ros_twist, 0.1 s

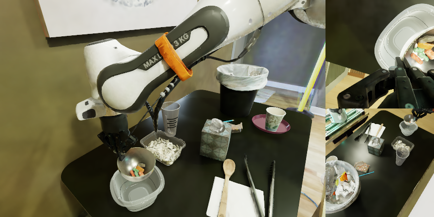R 612 418 173, 0 -1 -100, -92 -39 0, 4. Camera 213 624 562, 62 -63 -46, -72 -69 -3

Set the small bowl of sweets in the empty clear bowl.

twist: {linear: {x: -0.007, y: 0.009, z: -0.163}, angular: {x: 0.00, y: 0.01, z: 0.06}}
gripper: {position: 0.000}
